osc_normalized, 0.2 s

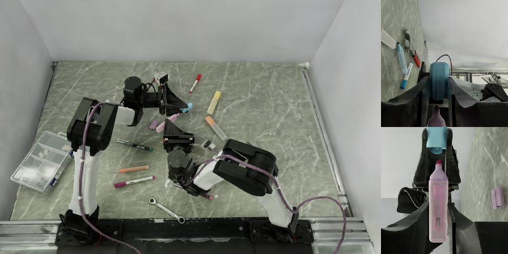R 331 56 128, 100 -4 -1, -1 -2 -100, 23. L 405 6 132, 6 -100 -1, -1 -1 100, 23. Camera -180 15 950, 52 -3 -85, -2 -100 3

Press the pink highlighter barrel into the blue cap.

[0.041, -0.036, 0.000, 0.003, 0.000, -0.036, 1.00, 0.001, 0.000, 0.004, -0.004, -0.005, -0.004, 1.00]
